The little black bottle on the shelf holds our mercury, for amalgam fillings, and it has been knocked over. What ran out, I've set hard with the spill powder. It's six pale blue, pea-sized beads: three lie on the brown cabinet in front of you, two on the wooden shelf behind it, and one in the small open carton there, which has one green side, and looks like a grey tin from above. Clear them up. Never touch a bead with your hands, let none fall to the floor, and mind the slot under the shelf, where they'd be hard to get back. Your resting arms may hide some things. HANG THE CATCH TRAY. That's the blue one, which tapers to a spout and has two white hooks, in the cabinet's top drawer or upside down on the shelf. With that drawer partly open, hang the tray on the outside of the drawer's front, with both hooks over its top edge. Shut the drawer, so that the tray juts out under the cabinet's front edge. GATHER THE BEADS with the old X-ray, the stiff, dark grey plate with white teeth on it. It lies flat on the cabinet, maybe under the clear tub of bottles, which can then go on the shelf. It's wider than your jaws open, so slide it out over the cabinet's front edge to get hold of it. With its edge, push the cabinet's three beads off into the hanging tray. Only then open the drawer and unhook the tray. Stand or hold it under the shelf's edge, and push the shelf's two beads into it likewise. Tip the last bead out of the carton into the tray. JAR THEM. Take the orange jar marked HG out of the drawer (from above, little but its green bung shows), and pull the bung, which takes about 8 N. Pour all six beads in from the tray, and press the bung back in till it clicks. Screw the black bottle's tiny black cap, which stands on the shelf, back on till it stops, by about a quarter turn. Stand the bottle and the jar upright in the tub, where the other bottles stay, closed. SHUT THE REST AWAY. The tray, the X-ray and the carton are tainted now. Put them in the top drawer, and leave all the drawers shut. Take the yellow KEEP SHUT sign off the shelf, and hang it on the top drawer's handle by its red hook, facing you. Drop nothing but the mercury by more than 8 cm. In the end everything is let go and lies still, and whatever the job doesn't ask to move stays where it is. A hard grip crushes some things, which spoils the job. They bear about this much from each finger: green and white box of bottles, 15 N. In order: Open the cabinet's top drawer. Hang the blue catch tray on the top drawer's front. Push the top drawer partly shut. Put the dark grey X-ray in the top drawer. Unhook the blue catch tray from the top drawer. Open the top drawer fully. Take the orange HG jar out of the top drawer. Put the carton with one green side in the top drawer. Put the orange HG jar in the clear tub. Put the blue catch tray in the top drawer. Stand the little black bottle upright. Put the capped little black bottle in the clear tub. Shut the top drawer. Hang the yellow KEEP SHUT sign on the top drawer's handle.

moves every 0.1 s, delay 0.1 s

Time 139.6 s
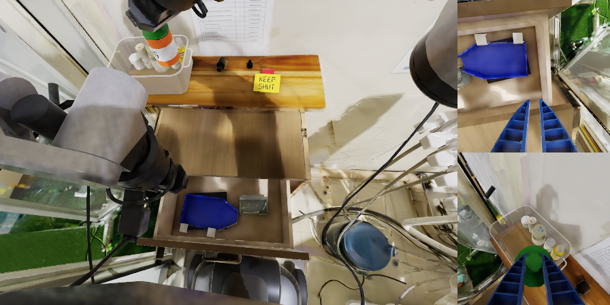C565 R447561359445565553569500573022e537514279 L447611280487599503402487515014e397513279

R491500506500502500490
R492500505
R492499504501501501490e490506499
R493499504501501501490
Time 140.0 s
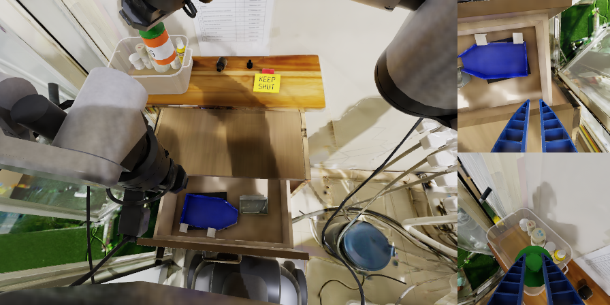C565 R445562361447565554571499571022e531515278 L447611280487599503402487515014e397513279

R492501503500502501490
R494501502
R496499501
R498498501
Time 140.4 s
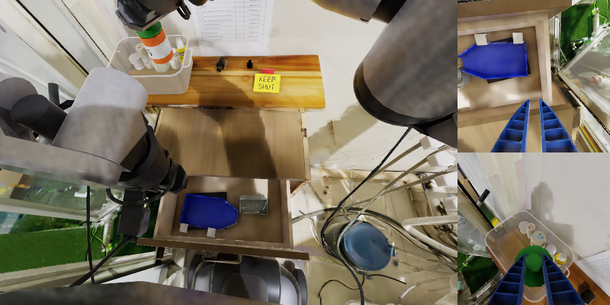C565 R443562363448565556572499569022e528517278 L447611280487599503402487515014e397513279

R498498500
R497498499
R497498499
R498499499
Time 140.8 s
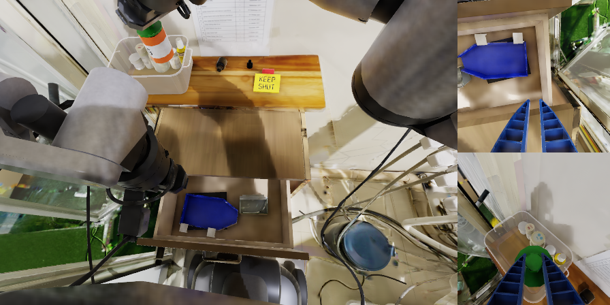C565 R443562363448564556572499569022e528517278 L447611280487599503402487515014e397513279

hold
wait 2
R500515500
R500530500
R502527499
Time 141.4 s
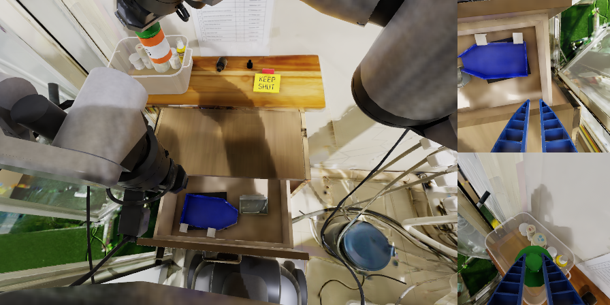C565 R442564363447563556572499569022e528518278 L447611280487599503402487515014e397513279

R501526498
R499526499
R501529498
R500523498
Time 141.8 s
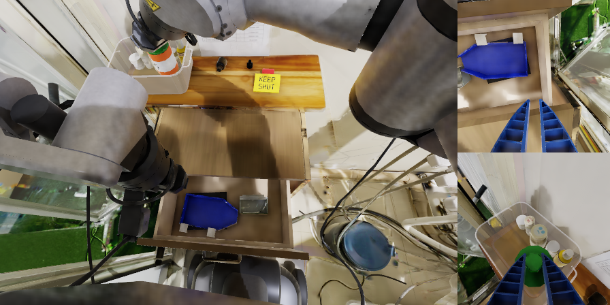C565 R442575363447564556572499569022e529523279 L447611280487599503402487515014e397513279

R500519499
R500518499
R500515499
R501512500
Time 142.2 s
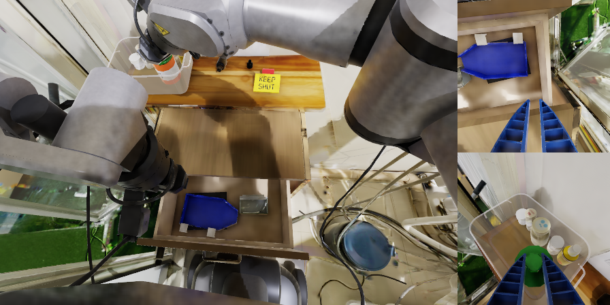C565 R442581363447564556572499570022e529526279 L447611280487599503402487515014e397513279

R501510500
R501507500
R501508500
R501509501
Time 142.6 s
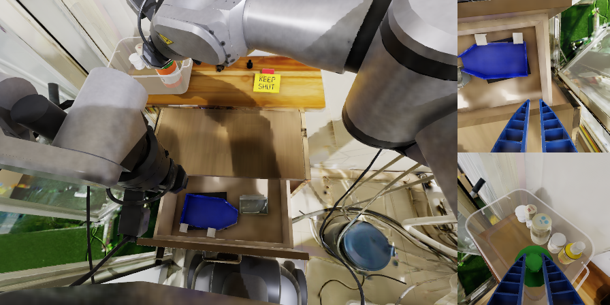C565 R442584363447564556572499570022e528528279 L447611280487599503402487515014e397513279

R501510500
R501506500
R501503500
R500502500
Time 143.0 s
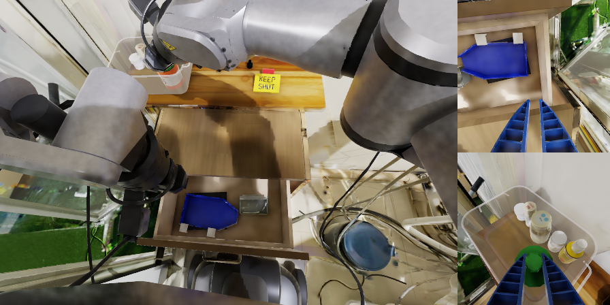C565 R442586363447564556572499569022e528529279 L447611280487599503402487515014e397513279

R500502500
R501502500
R501502500
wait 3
R501500499500500500521 L500500500500500501526
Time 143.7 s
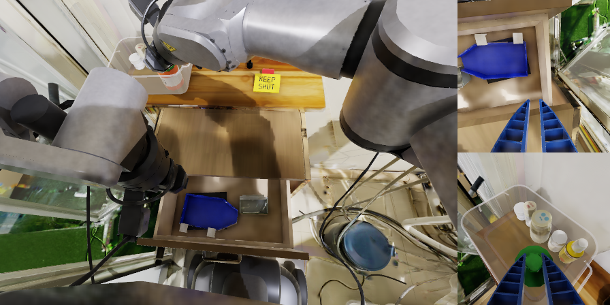C565 R442587363447564556572499569022e529529279 L447611280487599503402487515014e397513279

R501499499500500500521 L500500500500500501526
R511491491500499500518 L500500501500499500515
R520484483500498501500
R525480480501496501500
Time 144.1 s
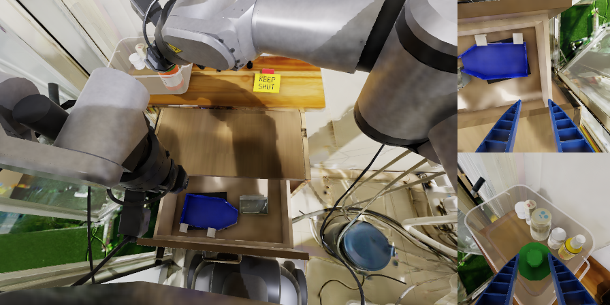C565 R445584360446564555572500569042e534527280 L447611280486599502402486515039e397513279

R527491479501494502500
R530501479502492503500
R533509480501491503500
R522508486500494502500
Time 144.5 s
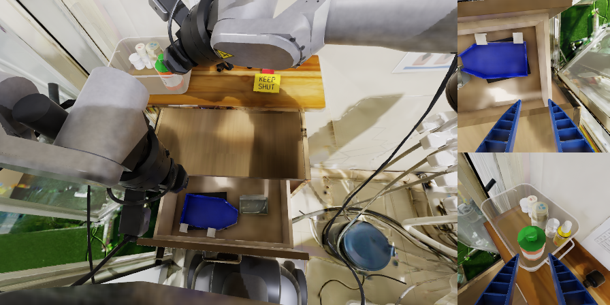C565 R456580352439560552565500576042e552522280 L447611280486599502402486514039e397513279

R522506487500495502500
R525505482502492503500
R534507482501493504500e544515486
R522506487500496503500e528513490
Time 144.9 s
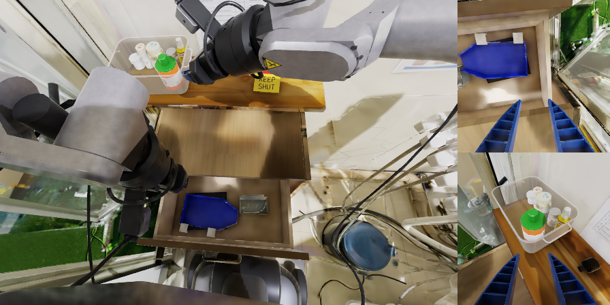C565 R465582346432556546556501583042e566525276 L447611280486599502402486514039e397513279

R520505487500495503500 L504491511501501500500
R524504482501492503500 L509481522503501500500
R533507483501493504500 L513476530505501499500
R522505488500495503500 L509483520503501499500
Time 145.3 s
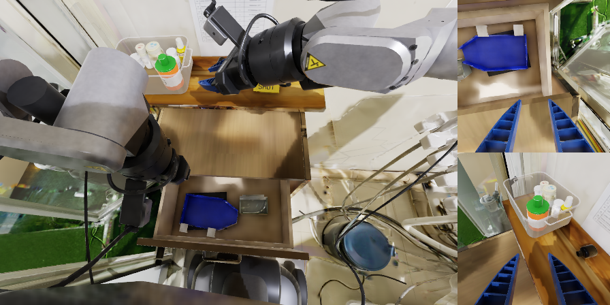C565 R475584340425552540548501588042e579530271 L449607285486599504402486515039e398511279

R522505487500496503500 L510489523503501499500e509490501
R525503483501493504500 L513492529504502499500e512491504
R532507482500493504500 L515491535505502499500
R522505488500496503500 L510494523503501499500
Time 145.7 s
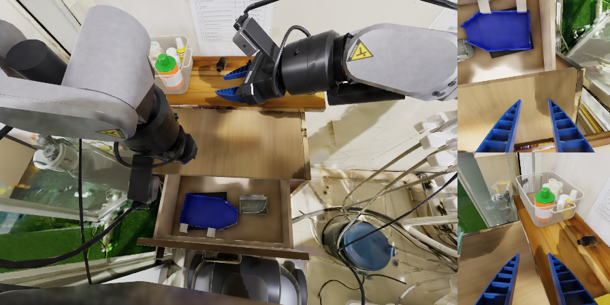C565 R484585333419548534539501592042e588538263 L454603296488599509402487516039e402508280

R522505488500496503500 L511494523503501498500
R525504482501492504500 L514494529504502498500
R532507482501493504500 L516493534505502498500
R524506490500496503500 L511494524503502499500
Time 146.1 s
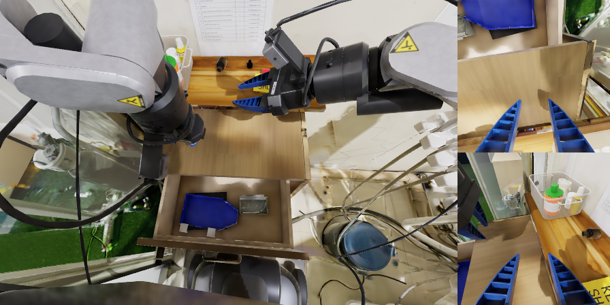C565 R494587327414543526529500596042e594545255 L459600307490599514402488517039e406508282

R522507488500498503500e509515481 L511494524503501499500
R524507483502498504500 L514493530504502499500
R528510478501498505500 L516492534505502498500
R520507484500499503500 L512494524503501498500
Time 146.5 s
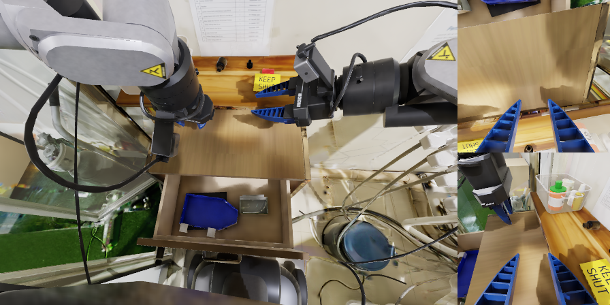C565 R503589321411538524525499597042e598551246 L464598318492598519402489518039e410508284

R519508484501502504500 L511495524503501499500
R520509479502503506500 L513495529504502499500
R525515475501504506500 L515494533504502498500
R517510483501503504500 L511496523503502498500
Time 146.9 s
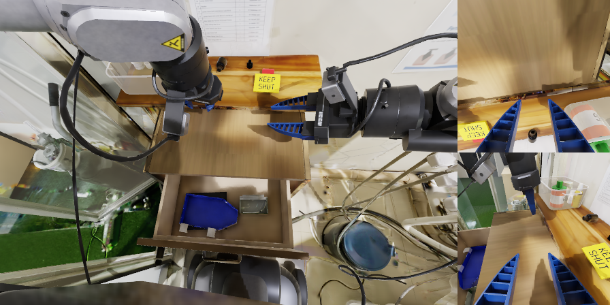C565 R512592314409531527528498596042e603555235 L469596329494597523403490520039e415509286

R516511482501506504500 L509497524504502498500
R518511479502508506500 L510497531505502499500
R521517473501509507500e501518450 L511497535505502498500
R515512482500506505500e498515464 L509498524503502498500
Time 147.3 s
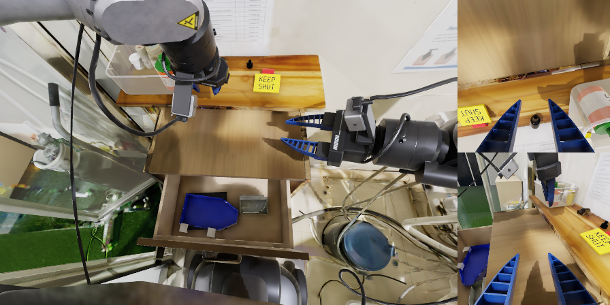C565 R519597306410523536536496593042e605559221 L473595341498596529403491522039e419511288

R514511481500506505500 L506500525504501499500
R518511479502508506500 L507501532505502499500
R520516474501510507500 L507501536506503498500
R514511481501507505500 L504501525504502498500
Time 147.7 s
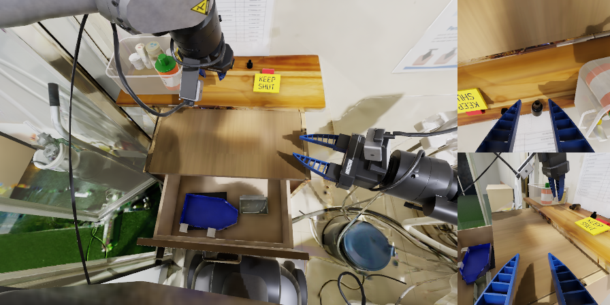C565 R526601299413515546546497589042e602564206 L476595353501594535403492524039e424514290

R514510481501506506500 L505501524504501498500
R518511479502508507500 L506502531506502498500
R522517477501510507500 L506503535506503498500
R515511483500507505500 L504502524504502499500
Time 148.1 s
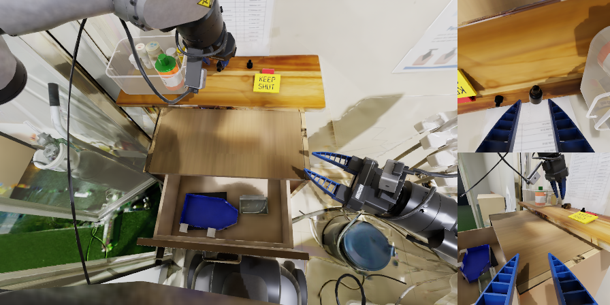C565 R532606290417506556555498583042e597568193 L479595365505591542404492527039e428518291

R507505493499503502500e490506488 L503509516
Re495504496 L503514513502501500500
L502516511
L501511508501501500500
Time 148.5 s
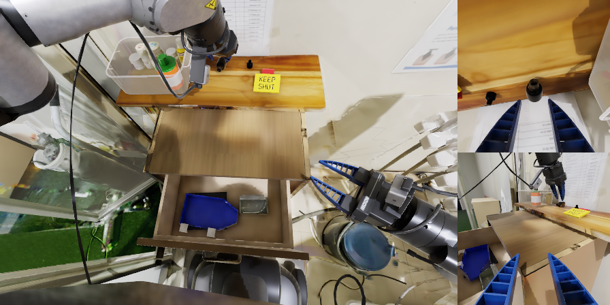C565 R535608288419504559559499581042e593571187 L480599372506589545404493528039e432523292

L501510504
L500510502
L500510502
L500508502
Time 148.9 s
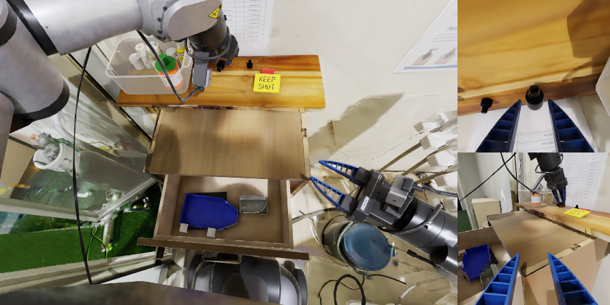C565 R535608287419504559559499581042e593571187 L481603374507589545404493528039e433526293

L500507501
L500507501
L500508502
L500505501
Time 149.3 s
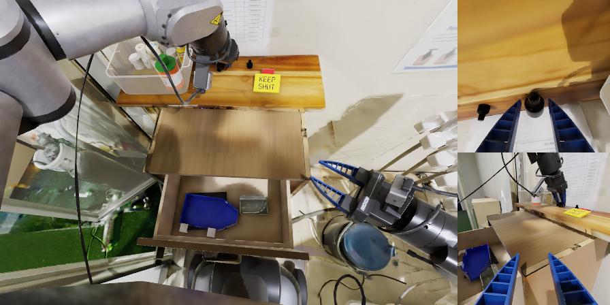C565 R535608287419504559559500581042e593571187 L481606374507589545404493528039e434528293

L500502500
hold
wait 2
L500500501501500500492
L500500500500500500492
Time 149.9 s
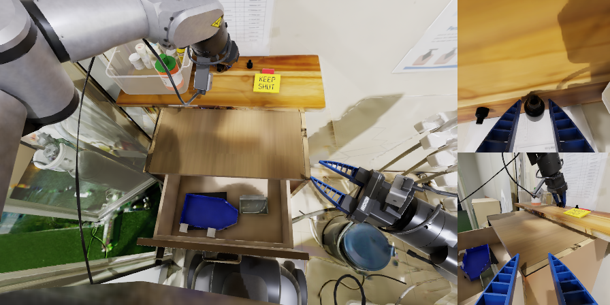C565 R535608287419504559559500581042e593571187 L481607375506589546404493528038e435529293

L500500500500500500484
L499499501500500500484
L500500500500500500484
L500500500500500500492
